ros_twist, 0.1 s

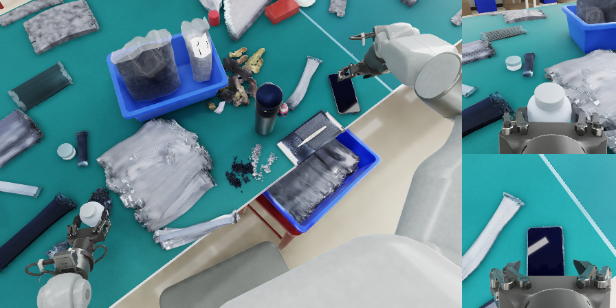R 571 -659 91, 31 -10 -94, -31 -95 0, 88. L 502 257 80, 80 -22 -55, -26 -97 0, 65. Camera 116 1 1051, 36 -17 -92, -42 -91 0

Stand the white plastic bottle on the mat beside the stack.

right_twist: {linear: {x: 0.000, y: 0.000, z: 0.000}, angular: {x: 0.00, y: 0.00, z: 0.00}}
right_gripper: {position: 0.089}
left_twist: {linear: {x: -0.237, y: -0.022, z: -0.002}, angular: {x: 0.02, y: 0.00, z: -0.01}}
left_gripper: {position: 0.024}
